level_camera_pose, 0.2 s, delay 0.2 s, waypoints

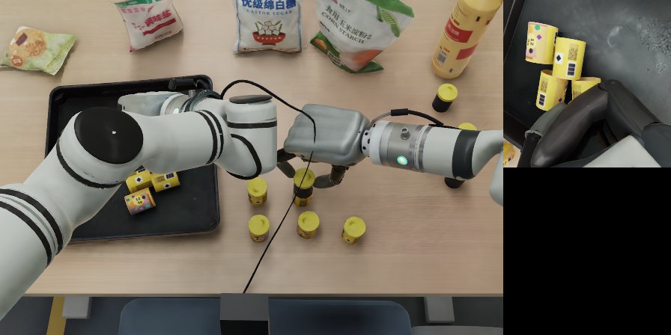R 55 781 316, -24 90 -37, -93 -10 36, 29, tips -19 95 120, -35 120 144, -32 75 86, -48 77 74, -62 75 62. L -172 836 389, -1 95 -30, -52 25 82, 44, tips 4 90 125, 20 129 145, 21 76 82, 37 80 72, 54 79 61. Camera 867, -3 92 39, 100 3 0
R514695329476590463407490536029t500500500i500500500m500500500r500500500l500500500 L457709347499595470448525582044t500500500i500500500m500500500r500500500l500500500

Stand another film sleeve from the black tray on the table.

R514697329477590463407491536021t500500501 L457710347498595469450526582025t499505493i500492499
